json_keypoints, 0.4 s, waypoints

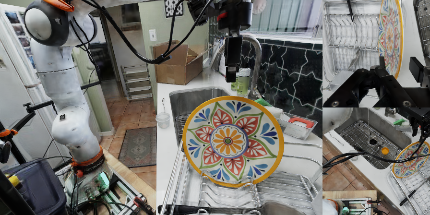R 283 -481 563, -21 -9 -97, 88 42 -23, 43. Camera -124 -642 697, 61 66 -44, 69 -72 -12
{"arm": {"points": [308.2, -470.5, 680.2, 254.8, -494.7, 570.8, 310.3, -468.3, 556.1]}}

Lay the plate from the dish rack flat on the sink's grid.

{"arm": {"points": [307.1, -467.4, 603.2, 254.5, -493.6, 493.9, 310.1, -466.1, 479.1]}}
